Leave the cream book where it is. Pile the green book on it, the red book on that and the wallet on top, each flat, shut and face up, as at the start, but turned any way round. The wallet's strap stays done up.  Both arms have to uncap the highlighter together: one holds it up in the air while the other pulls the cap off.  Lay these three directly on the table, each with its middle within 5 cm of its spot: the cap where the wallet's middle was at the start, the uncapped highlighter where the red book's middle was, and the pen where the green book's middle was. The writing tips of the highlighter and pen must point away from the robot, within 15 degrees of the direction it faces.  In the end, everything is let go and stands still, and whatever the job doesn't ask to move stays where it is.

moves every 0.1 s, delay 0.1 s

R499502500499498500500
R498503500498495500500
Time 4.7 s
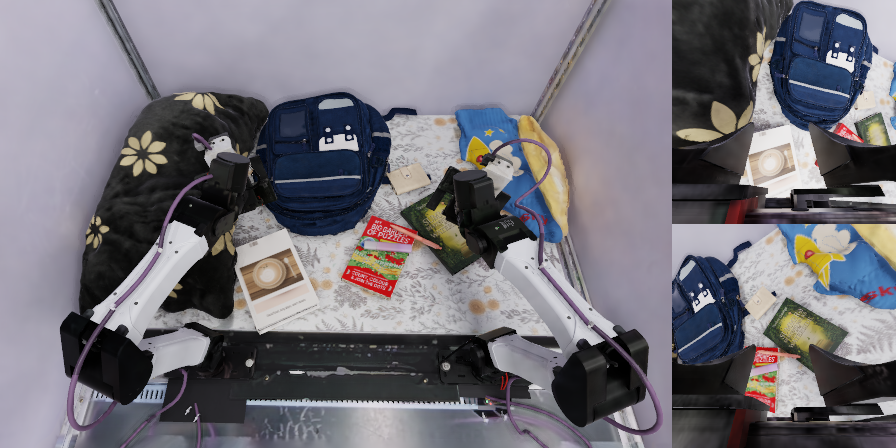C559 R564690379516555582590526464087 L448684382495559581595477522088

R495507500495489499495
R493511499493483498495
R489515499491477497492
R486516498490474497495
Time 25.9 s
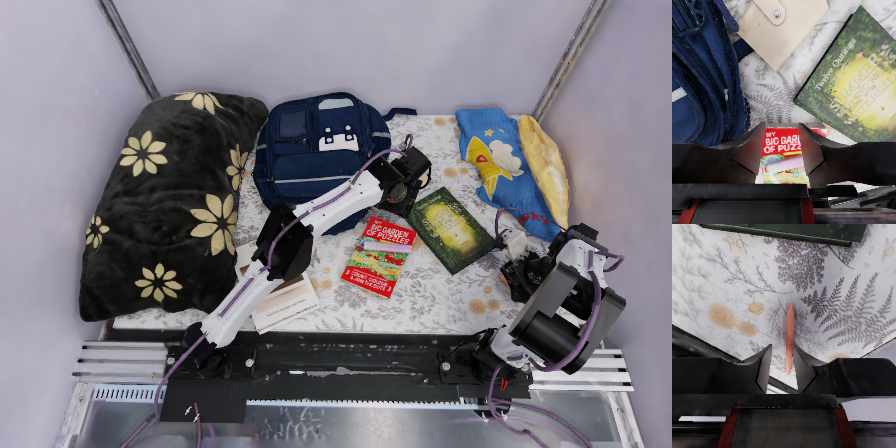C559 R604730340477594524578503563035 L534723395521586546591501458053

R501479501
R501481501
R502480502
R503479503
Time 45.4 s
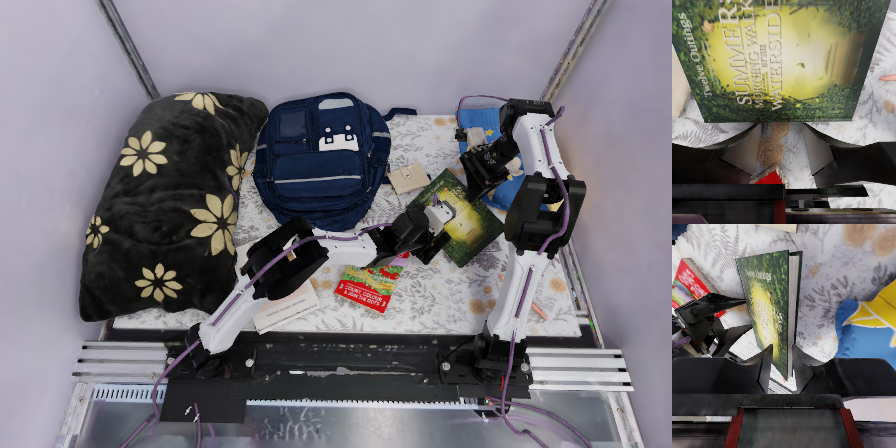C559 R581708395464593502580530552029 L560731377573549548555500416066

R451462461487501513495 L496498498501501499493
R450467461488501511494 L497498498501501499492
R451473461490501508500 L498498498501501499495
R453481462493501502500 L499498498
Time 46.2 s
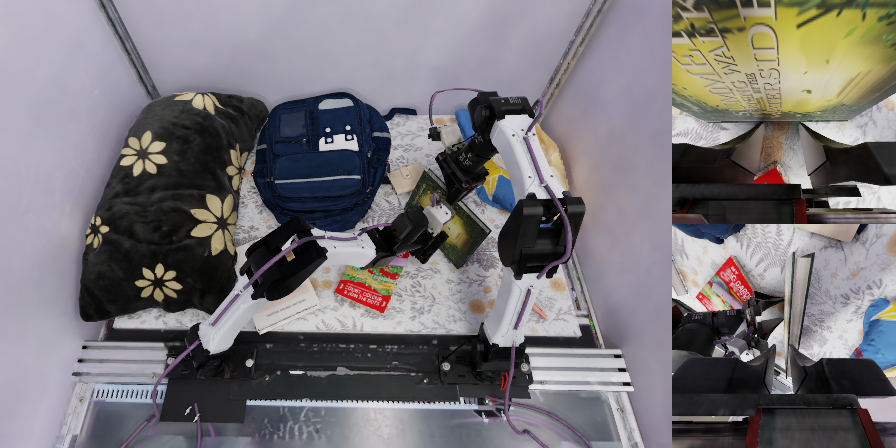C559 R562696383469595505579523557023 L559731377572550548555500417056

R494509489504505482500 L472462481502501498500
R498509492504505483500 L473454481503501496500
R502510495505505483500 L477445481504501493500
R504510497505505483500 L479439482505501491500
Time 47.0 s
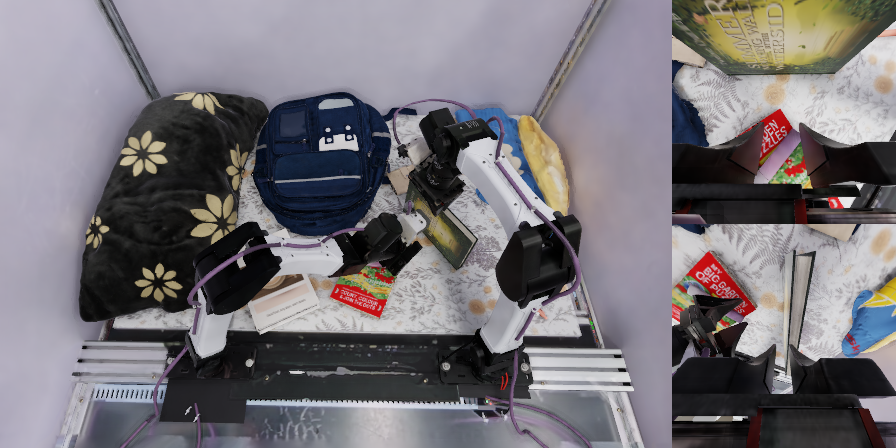C559 R554697378495598519581493558022 L538722364568558545555501416056

R507510500506505483500 L481440485507501488500
R507509500505504486500 L489442489507501488500
R506509500505505486500 L489439493507500487500
R506509500506505486500 L484443495507499488500
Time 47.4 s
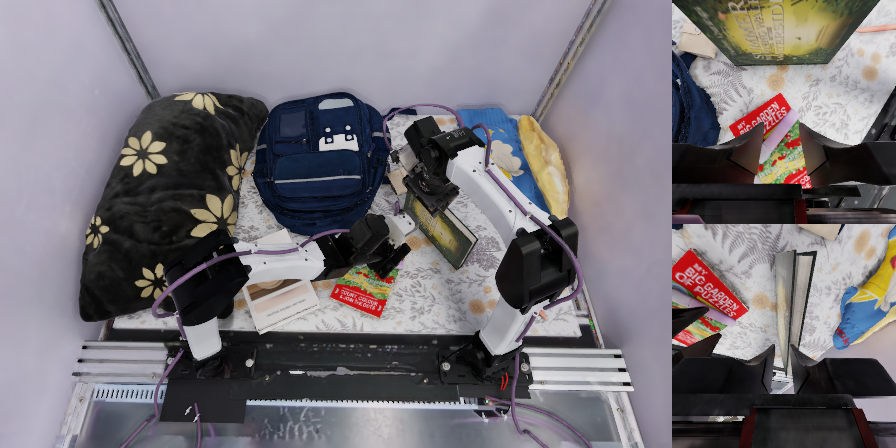C559 R554697377507596526580478557026 L531715360568558545555501416056

R505509500507505485500 L475449493506499490500
R505506500508505485505 L469449498505498491500
R506503501508505485505 L468449507506497490500
R506500502509505485500 L464454514505496491500
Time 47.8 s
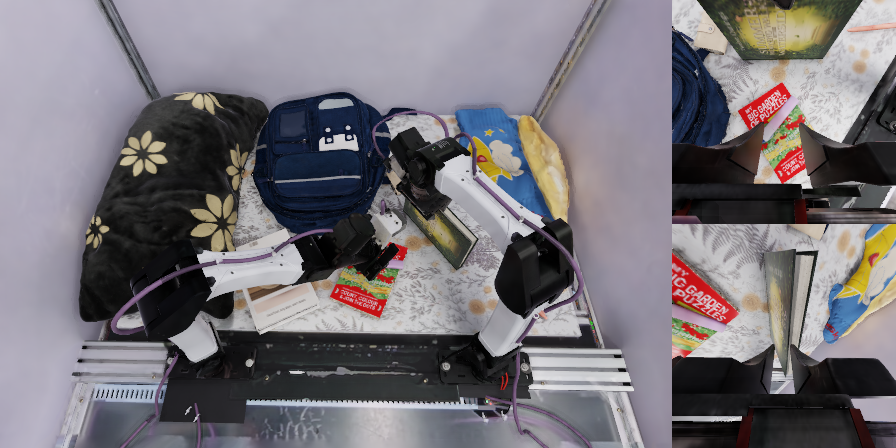C559 R554698377521592534575463554028 L522707356568558545555501417056

R506499502507505489500 L474464513505498492500
R509496505507505490511 L474467511505499493506
R510493510508505491511 L474467509505500494506
R512492511508504491508 L466465511505499494505
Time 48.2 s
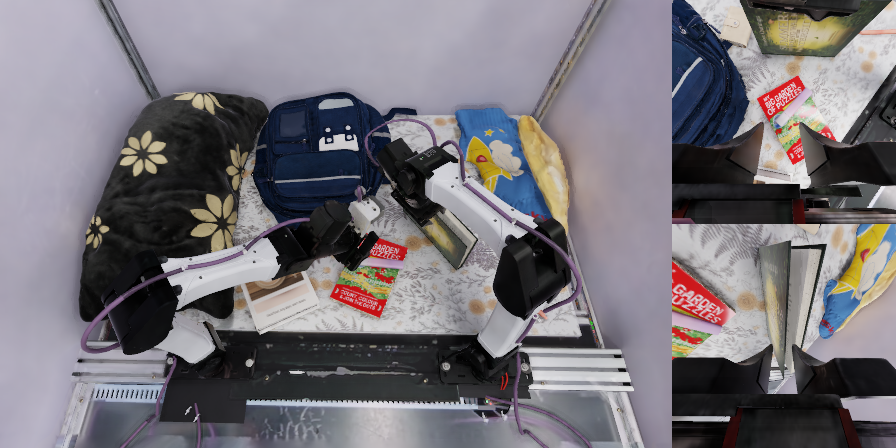C559 R553699376529588537572454552037 L511702359564559548560500420059

R510493510507503493500 L476464510506500493500
R511494511505503495518 L476464510506500493500
R513493512503503498518 L475467509506501494500
R515493514502502500514 L467467512505500494500
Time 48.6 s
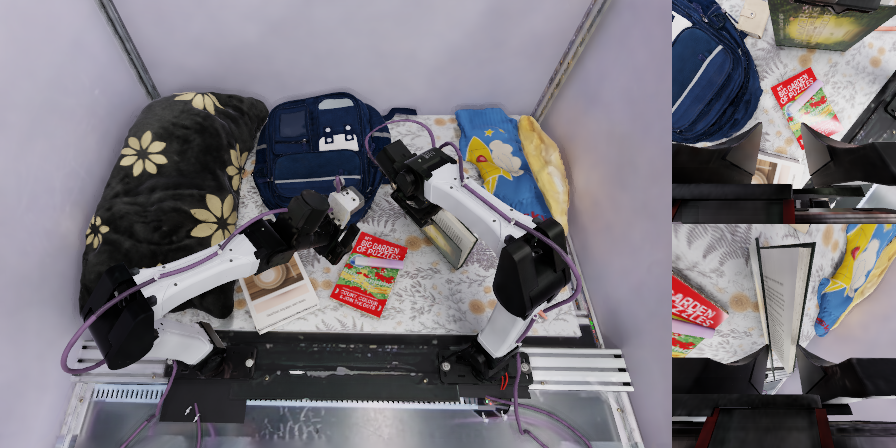C559 R555699377533586540571450550051 L500698361561562549563499422062

R514493513 L476466511507500493500
R513493513501501502515 L476464510507501493505
R510493512500501503514 L476465509507502494505
R510494512499500505511 L469464512507501495500
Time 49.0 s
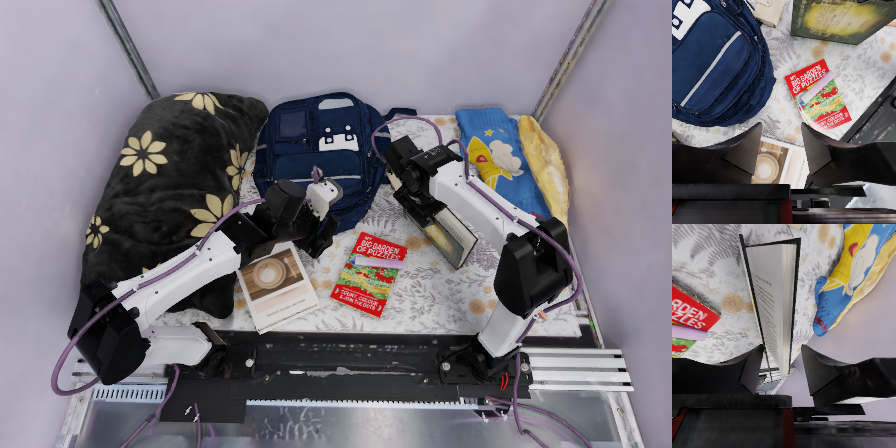C559 R558699378533586538572451549072 L488696363558565549566498425066

R508493512500500504500 L478462513509501494500
R505495512499500508496 L480457512510502493500
R501497511498499512500 L480454514511503493500
R499499511497499516500 L471452517511501493500
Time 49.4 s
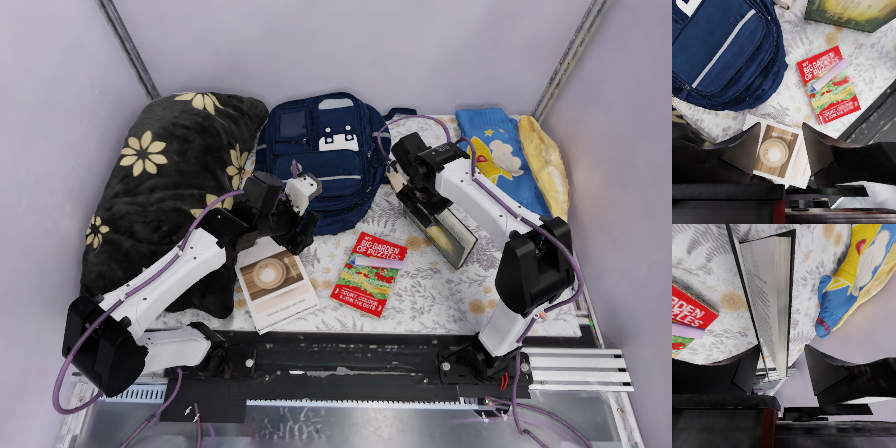C559 R560700378529589535574456551071 L478695364554568549569497428066

R499497511499499513500 L479455516512501493500
R497498511498499515494 L481455512511500495506
R495499510497498517494 L479455510510499496506
R495500510497498517495 L477455512510497497505
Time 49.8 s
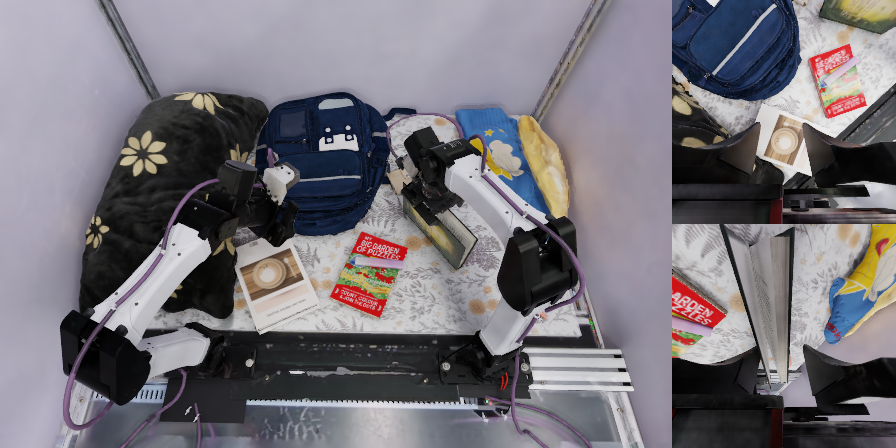C559 R559703379516594529579470553064 L467690367551570550573495432071

R496502511496499520494 L469454513509491499500
R495504511495499522494 L469454508507488501500
R494503511496498519495 L477458507508490500500
R494503510497498517486 L471459508507486501505
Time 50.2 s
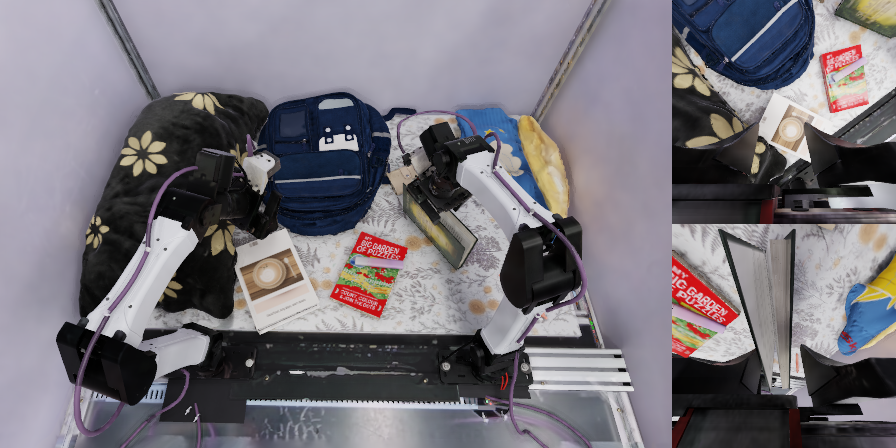C559 R560704379501597524584486553059 L458684368544573553579496439072

R492504509497498515486 L466463509505483502505
R492502508498498512490 L470465510506485502500
R493501507499498508479 L468463511506483502500
R495500506500499505479 L465466510504481502500
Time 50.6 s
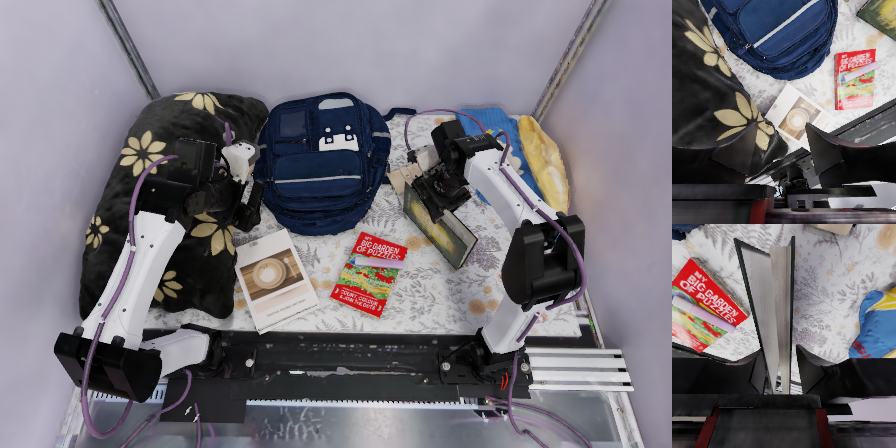C559 R558706379489597521584498554043 L448678367533577555587498451077

R497499506501499503485 L470469510504483502500
R498499506501500502486 L468467511505482502506
R499499505501500502487 L471469510504484502506
R498499505501500502490 L470469510505484501505
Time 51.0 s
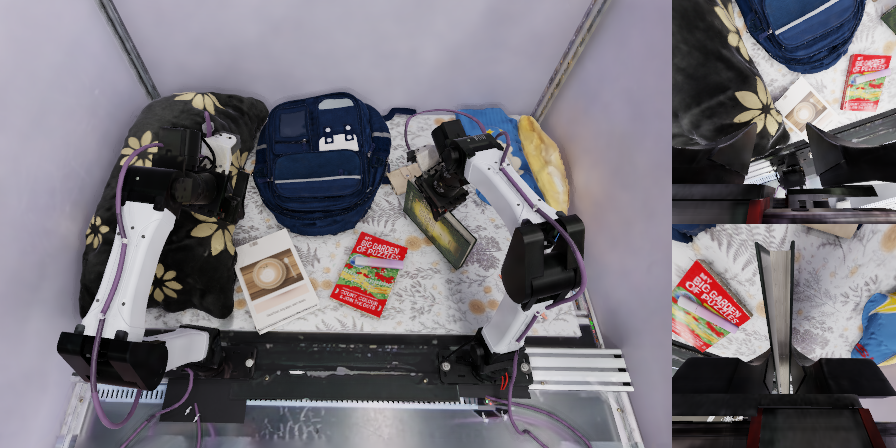C559 R557706380487597521584499554020 L439674367521581554594499466080

R498499504501501502495 L478472512507488501500
R498499504501501502483 L482476510507490501500
R498499504501501502483 L484476510507491501500
R498499504500501502483 L483475512508491500500
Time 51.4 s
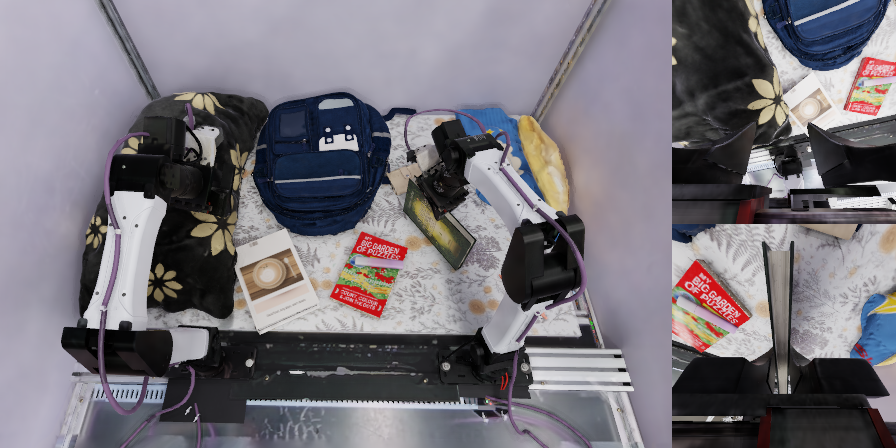C559 R557706380488597521584499554017 L433671366513585552597499477083

R498499504 L484475514509491500500
R498499504 L486476513510493500500
R498499504 L488477513510494501500
R498499504 L488477514511494501500
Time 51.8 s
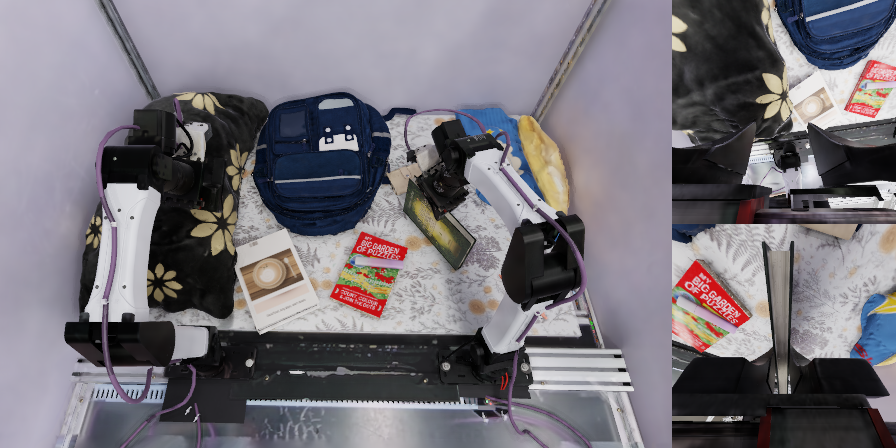C559 R557706380488597521584499554017 L429669366509586549599499484083

R498499504 L488477514510494501500
R498499503 L489478515511494501500
R498499503 L492479515511495501500
R498499503 L494480515512497501500
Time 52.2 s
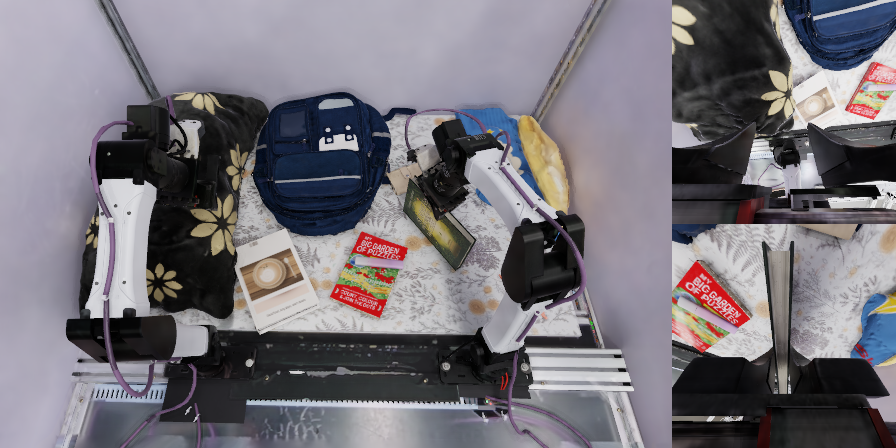C559 R557706380487597521584500554017 L426668365506588548599500488083

R498499502 L496480515512498501500
R499499502 L496480516513498501500
R499499502 L496480517513498501500
L496481517513498501500
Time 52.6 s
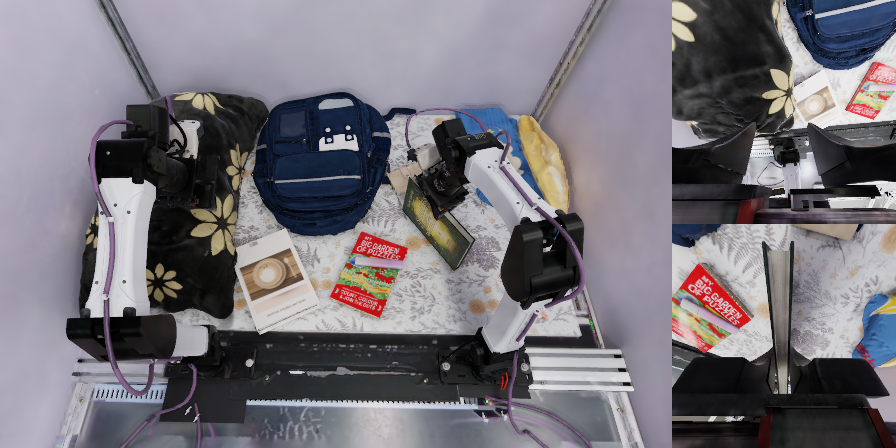C559 R557706380486597520585501553017 L426668365505588548599500489083

L497482516513499500500
L497484515512499500500
L499487513510500500500
L500490509508500500500
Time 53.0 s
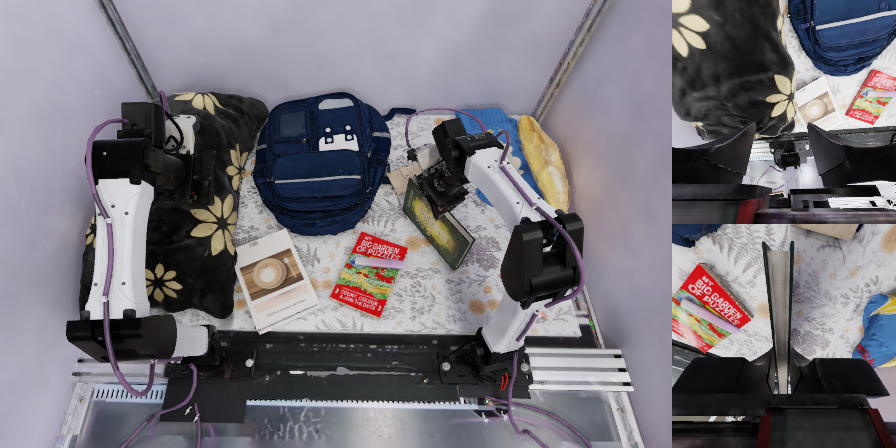C559 R557706380486597520585501553017 L425665367504585552600501490083

L501493506505500500500
L501497503
hold
L501502500
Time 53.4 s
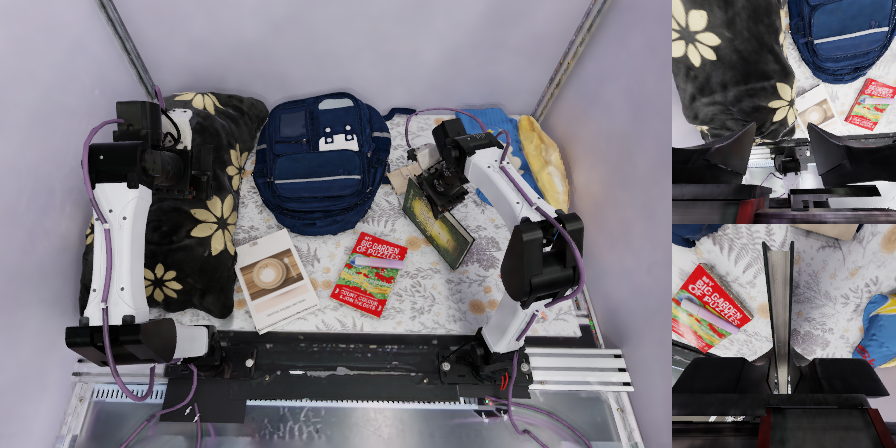C559 R557706380486597520585501553017 L425663369504581558600502491083

L501502499
L501502499
L501502499
L501502499
L501502499
L501502499
L500502499
hold
R499491500
R498482500
R488466495499500502490
R481452487497500503490
R468446475493501505490
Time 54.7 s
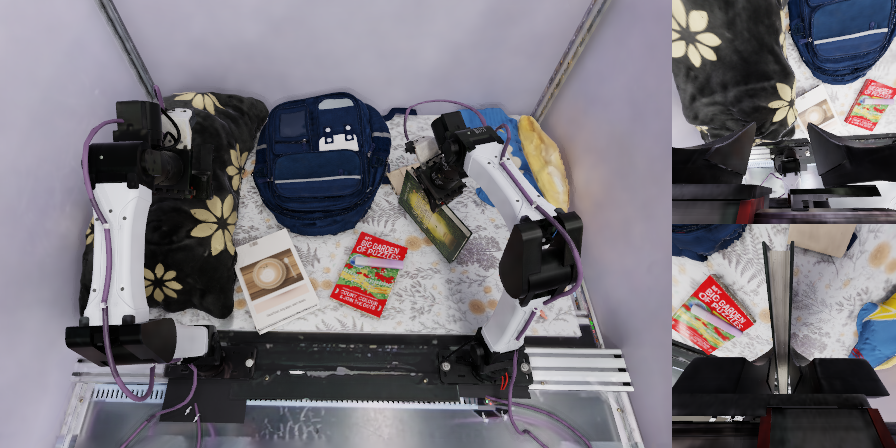C559 R554701384483596524584501554017 L425663369504581558600501491083

R460448466488503506490
R455457459484504507490
R454465456482505508490
R459480456482506507490
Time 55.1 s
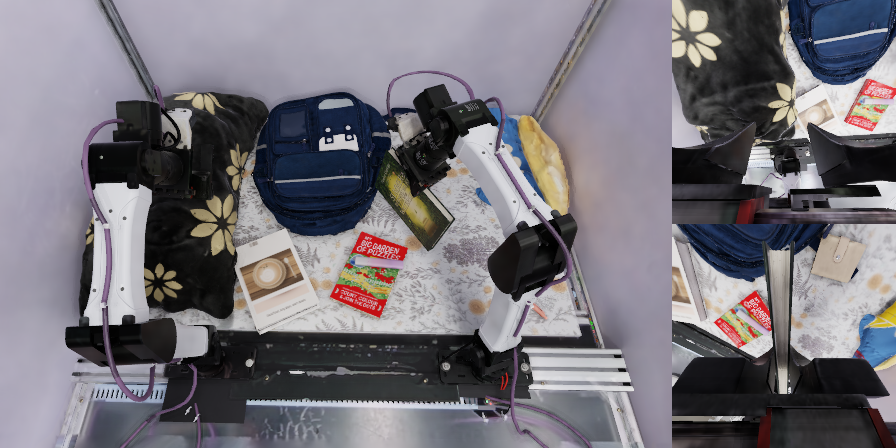C559 R538684382473593523582509557017 L425663369504581558600501491083

R462490458483506507490
R465497462484506506490
R464500467486506506490
R462500471488506507490
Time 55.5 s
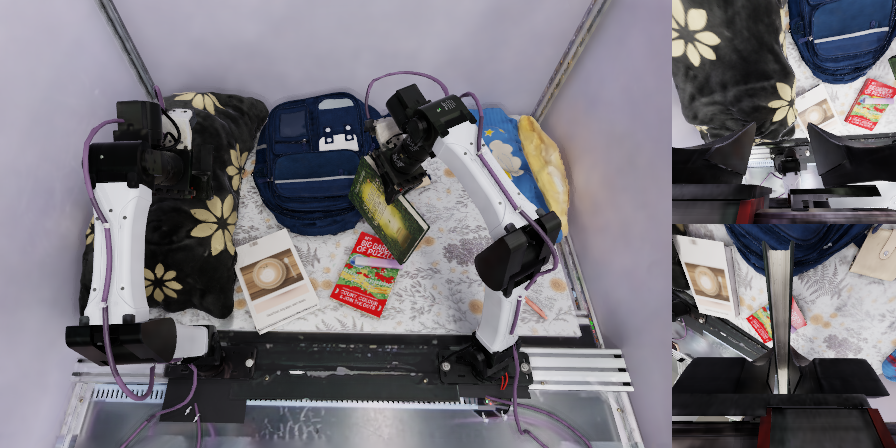C559 R524681374466593513581523554017 L425663369504582557600501491083

R460500473489506508490
R472498480492505507490
R471500481492505507490
R469503482492505507490
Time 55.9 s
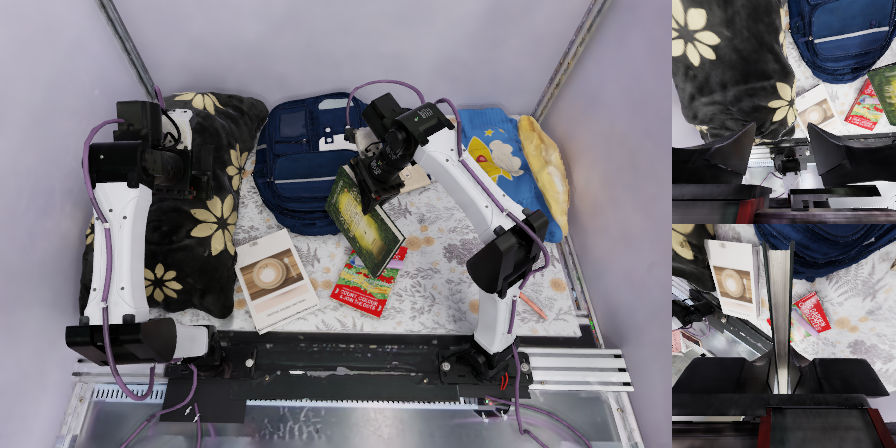C559 R511680368458590508580533550017 L425663369504582557600501491083

R462505479491505508490
R470506481491504506490
R468506480490504507490
R467506482490504507490
